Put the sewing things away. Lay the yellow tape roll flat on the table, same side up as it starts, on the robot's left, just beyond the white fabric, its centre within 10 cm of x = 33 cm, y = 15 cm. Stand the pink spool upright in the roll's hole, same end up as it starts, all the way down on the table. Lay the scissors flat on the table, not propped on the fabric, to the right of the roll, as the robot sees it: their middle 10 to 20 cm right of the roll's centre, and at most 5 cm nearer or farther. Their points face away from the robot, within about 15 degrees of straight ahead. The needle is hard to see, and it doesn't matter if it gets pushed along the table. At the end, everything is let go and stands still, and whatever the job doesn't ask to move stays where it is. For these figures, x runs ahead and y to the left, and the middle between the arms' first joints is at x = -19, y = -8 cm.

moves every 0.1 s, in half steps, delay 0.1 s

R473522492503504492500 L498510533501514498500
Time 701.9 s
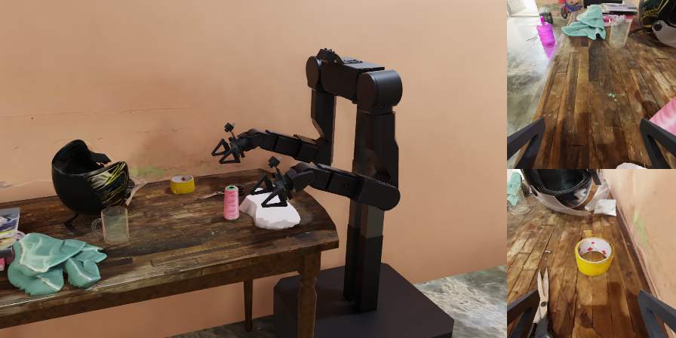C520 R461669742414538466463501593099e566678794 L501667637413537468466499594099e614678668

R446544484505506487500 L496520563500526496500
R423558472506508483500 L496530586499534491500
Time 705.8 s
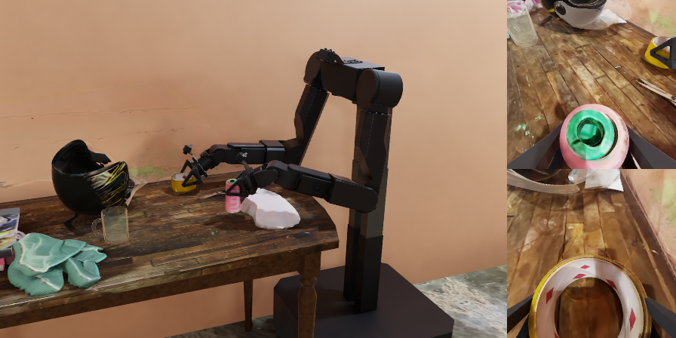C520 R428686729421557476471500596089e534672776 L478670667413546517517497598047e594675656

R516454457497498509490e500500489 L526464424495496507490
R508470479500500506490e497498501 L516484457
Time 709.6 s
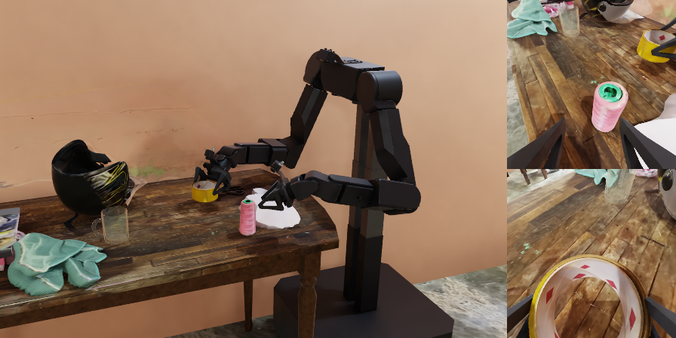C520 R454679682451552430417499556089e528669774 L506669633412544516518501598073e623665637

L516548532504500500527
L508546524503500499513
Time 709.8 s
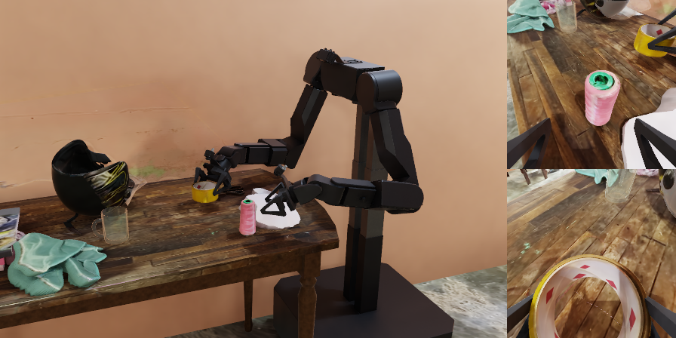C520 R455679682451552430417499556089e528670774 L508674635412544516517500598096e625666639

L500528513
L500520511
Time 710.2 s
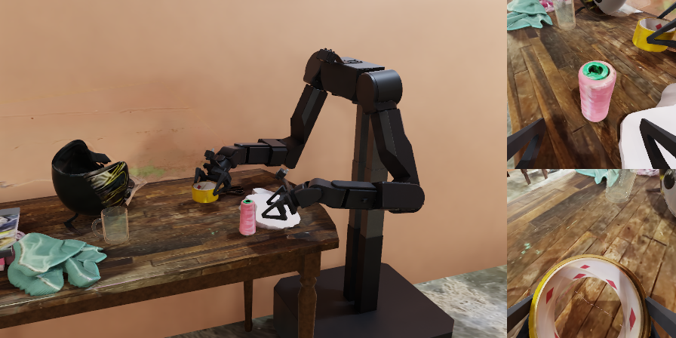C520 R454679682451552430417499556089e528669774 L508675636411543515517501599098e626666641

L499514508
L499514508
L500510506
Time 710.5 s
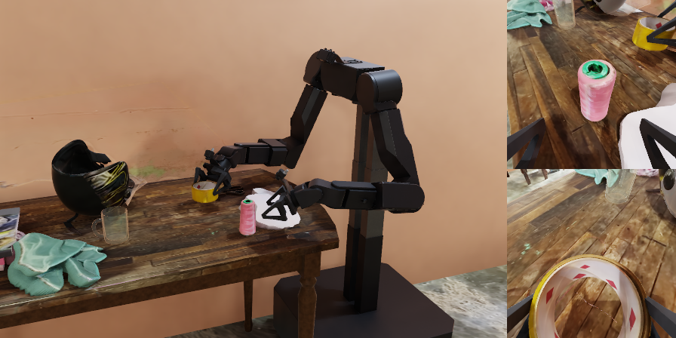C520 R454679682451552430417499556089e528669774 L508676636411544516517500599098e626666641

L500506504
hold
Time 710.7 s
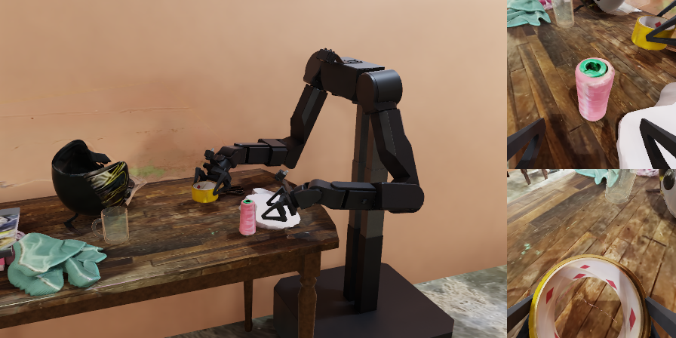C520 R454679682451552430417499556089e528669774 L508677637411544516517499599098e626667642

hold
hold
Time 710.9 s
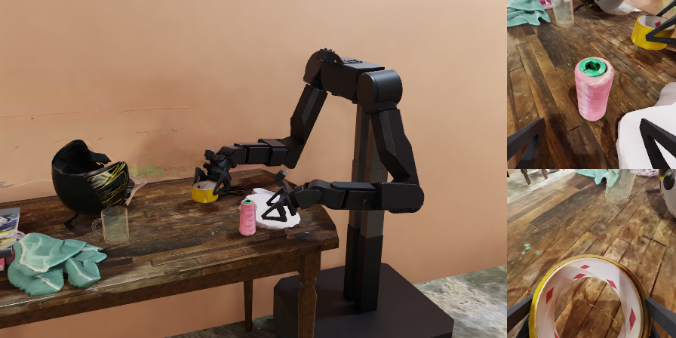C520 R454679682451552430417499556089e528669774 L508677637412544516517499598098e626667642

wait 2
L482504502500504500500
L464508506500508500500
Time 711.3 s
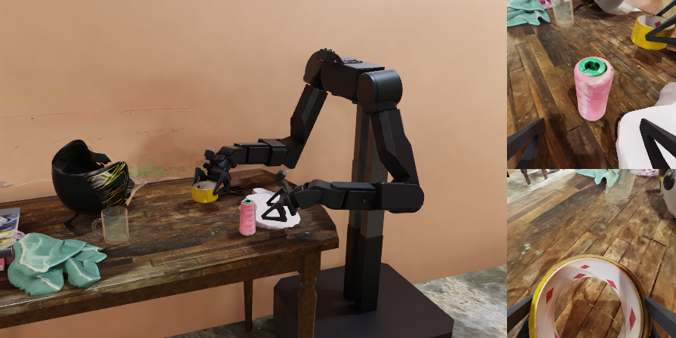C520 R454679682451552430417499556089e528669774 L508678637412545517518499598098e625667641

L445504505500512500500
L438496505499512502500
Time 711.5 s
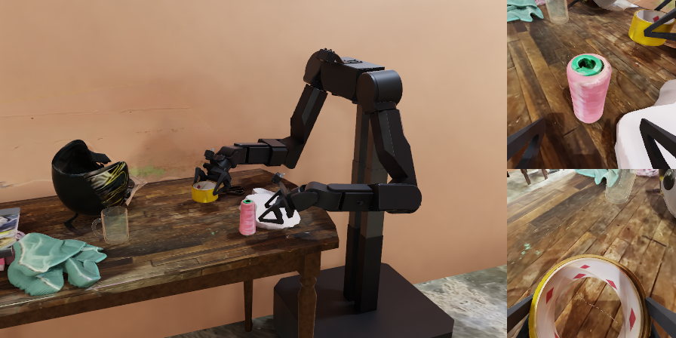C520 R454679682451552430417499556089e528669774 L503679639413545521523499597098e620667640

L442500506499512502500
L446502508501512503500
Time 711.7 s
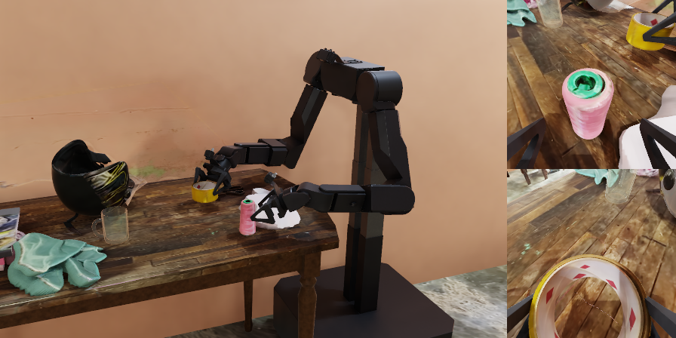C520 R454679682451552430417499556089e528669774 L498680640414545525527499596098e615667638

L454502504500508500500
L461500503500506500500
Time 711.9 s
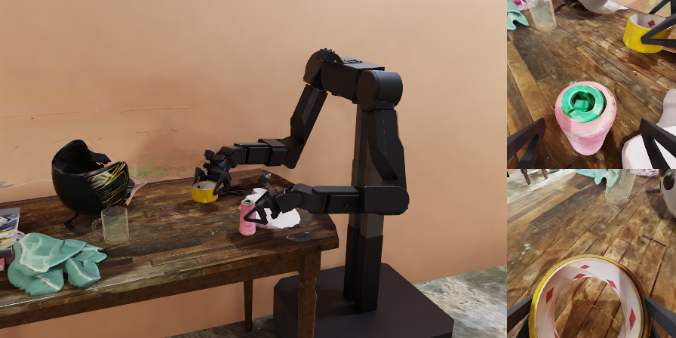C520 R454679682451552430417499556089e528669774 L494680641415545528530499595098e610666636

L478496502
L488494498
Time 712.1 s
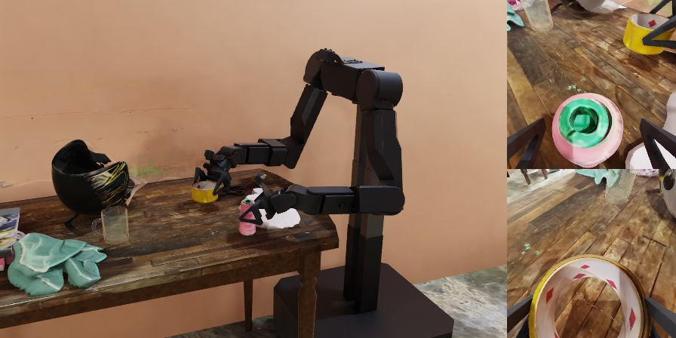C520 R454679682451552430417499556089e528669774 L492681642416545529532498595098e608666636

L495492496499500502460
L494490498499500502460
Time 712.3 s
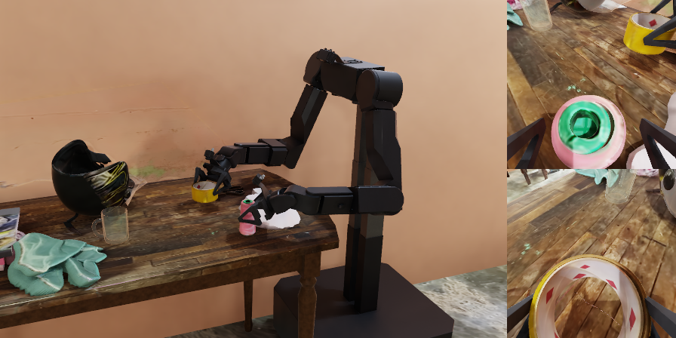C520 R454679682451552430417499556089e528669774 L492681641416545529532498595085e608666636

L494490498499500502460
L494490498499500502460
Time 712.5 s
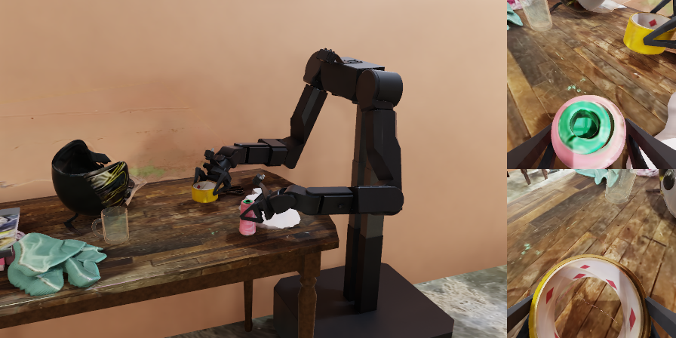C520 R454679682451552430417499556089e528669774 L491681641416545529532498595048e608666636

L496492499499500502460
L496494499499500502460
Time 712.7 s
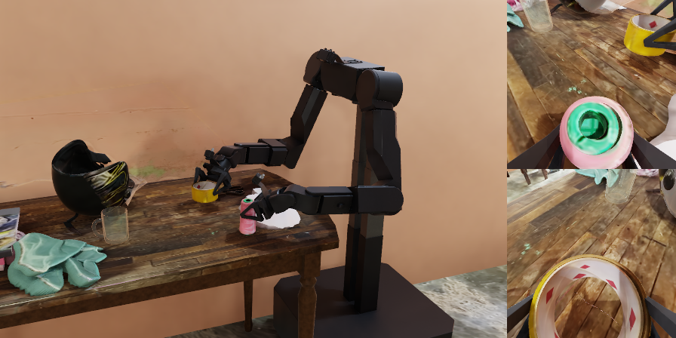C520 R454679682451552430417499556089e528669774 L491681641415545529532498595048e607666636

L498496499499500502460
L498498499499500502460
